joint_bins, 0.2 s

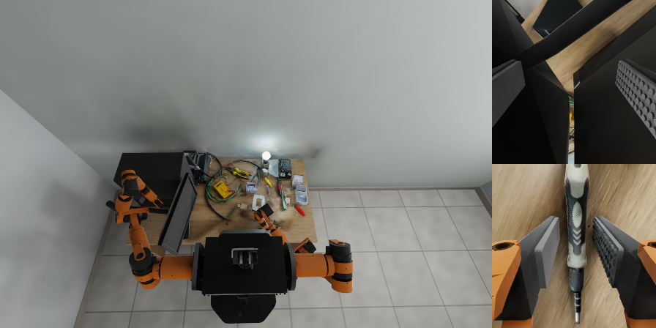R joints 116 -97 -124 -83 -7 111 96, 319 -155 19, 11 -24 -96, -91 -42 1, 29. L joints 23 58 -69 -112 -88 146 155, 348 463 394, 2 -3 -100, 66 75 -1, 72. Camera -101 5 1530, 52 -2 -86, -2 -100 1

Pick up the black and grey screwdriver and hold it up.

128 127 128 129 127 128 129 0 128 128 128 128 128 128 128 253
